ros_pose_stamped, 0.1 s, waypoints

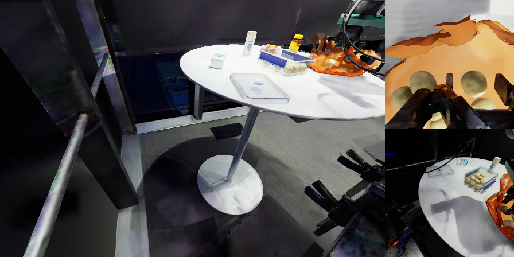R 563 -415 38, -1 2 -100, 94 33 0, 57. Camera 300 522 226, 63 -44 -64, -54 -84 4
pose: {position: {x: 0.5627, y: -0.4152, z: 0.0383}, orientation: {x: -0.579, y: -0.815, z: -0.004, w: 0.008}}
gripper: {position: 0.0567}

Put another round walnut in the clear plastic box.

pose: {position: {x: 0.5663, y: -0.4205, z: 0.0249}, orientation: {x: -0.579, y: -0.816, z: 0.001, w: 0.003}}
